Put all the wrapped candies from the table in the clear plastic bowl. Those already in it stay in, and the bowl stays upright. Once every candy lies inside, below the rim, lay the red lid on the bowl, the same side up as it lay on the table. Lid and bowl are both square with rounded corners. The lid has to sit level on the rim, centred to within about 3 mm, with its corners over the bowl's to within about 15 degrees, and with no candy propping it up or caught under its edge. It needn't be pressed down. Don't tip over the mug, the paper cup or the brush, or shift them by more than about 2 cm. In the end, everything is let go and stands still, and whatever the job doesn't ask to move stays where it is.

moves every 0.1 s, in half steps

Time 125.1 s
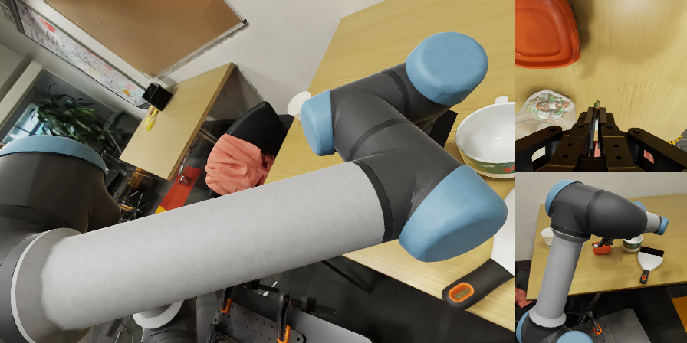C537 R472617341449576540439500421004

R486500538492502494496
R470498576484502488496
R457496607478504483496
R444490627477506480496
R437484633481508477496
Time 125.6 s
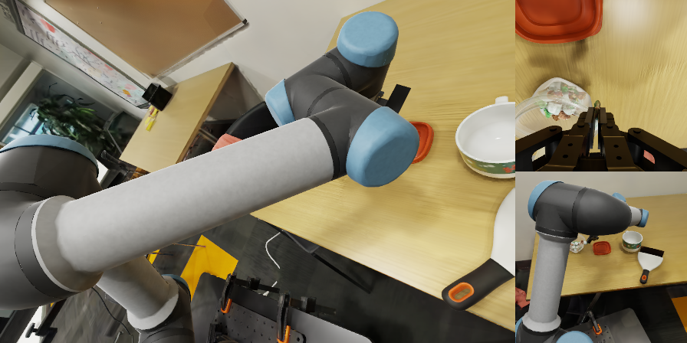C537 R464616361459586530436497423004

R434480630486510475496
R442480607492510479496
R459484573496508487496
R481492533498502494496
R495496510
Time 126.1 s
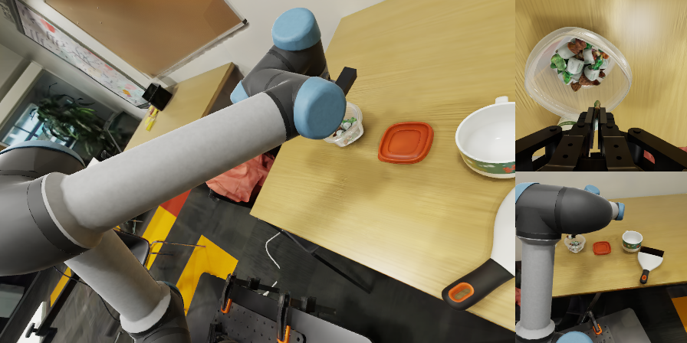C537 R454613378471592527432500427004

hold
hold
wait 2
R496502507500516500496
R493504511500530500496
R489508514500542500496
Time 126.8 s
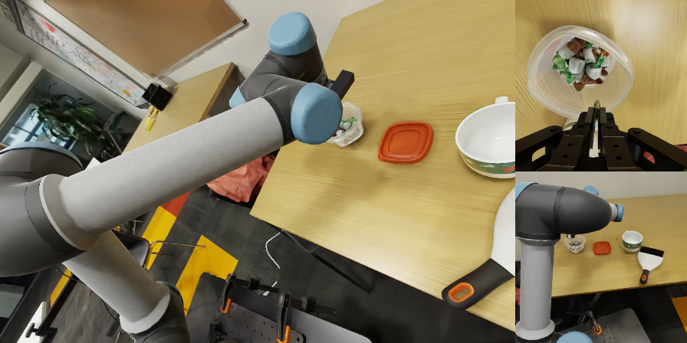C537 R454614380475592530424501435004

R491510511500542500496
R492514509500542500496
R493518506500542500496
R495520504500536500496
R496522501499530502496
